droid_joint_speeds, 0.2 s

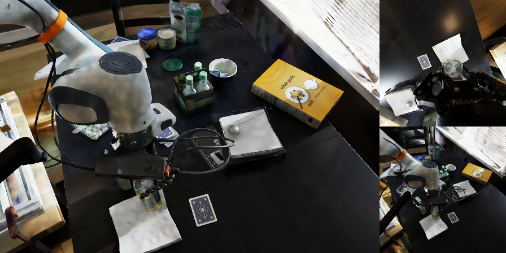R joints -31 10 -16 -134 -9 146 -91, 347 -395 191, -7 -12 -99, -80 59 -1, 56. Camera 265 -736 844, 33 52 -79, 84 -54 -1

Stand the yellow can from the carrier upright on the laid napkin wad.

[-0.10, 0.10, -0.03, -0.01, 0.06, 0.09, -0.09, 0.83]
